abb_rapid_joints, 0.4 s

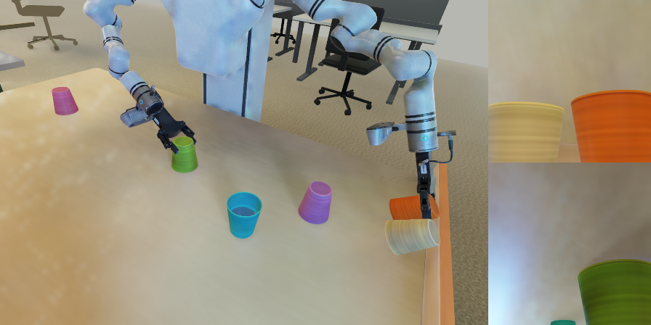R joints 47 110 -146 -61 -46 -21 -93, 329 150 77, 16 87 -46, -98 18 1, 59. L joints -3 -73 61 36 134 54 -27, 208 770 80, 24 44 -86, -97 19 -18, 59. Camera 852 616 513, -73 -37 -58, -50 86 8
T_ROB_R: MoveAbsJ [46.7,109.6,-145.9,-61.3,-45.9,-20.8,-92.9], vmax, fine, tool0;
T_ROB_R: g_MoveTo 59.1;
T_ROB_L: MoveAbsJ [-2.9,-72.9,60.7,36.0,133.7,54.0,-27.2], vmax, fine, tool0;
T_ROB_L: g_MoveTo 59.1;

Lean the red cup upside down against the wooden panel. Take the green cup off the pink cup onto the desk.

T_ROB_R: MoveAbsJ [46.5,110.0,-145.8,-61.0,-45.9,-21.1,-93.2], vmax, fine, tool0;
T_ROB_R: g_MoveTo 48.3;
T_ROB_L: MoveAbsJ [-3.6,-72.7,60.7,34.7,133.3,53.5,-26.5], vmax, fine, tool0;
T_ROB_L: g_MoveTo 48.9;
